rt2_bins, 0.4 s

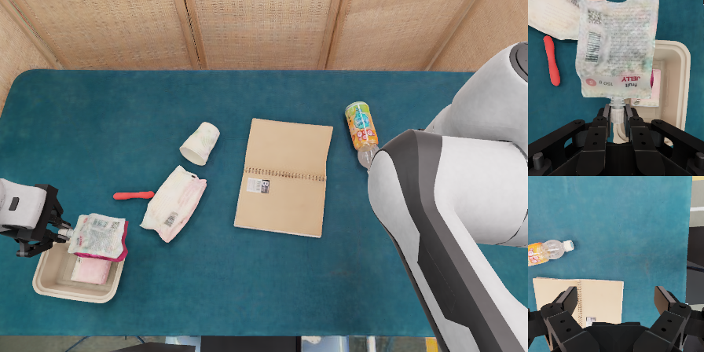R 380 -235 294, 0 0 -100, -100 1 0, 85. L 295 408 139, -2 -16 -99, -100 1 2, 14. Camera 169 -10 868, 36 2 -93, 8 -100 1

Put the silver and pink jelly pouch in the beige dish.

0 128 128 128 128 128 128 0 100 148 120 128 129 134 255
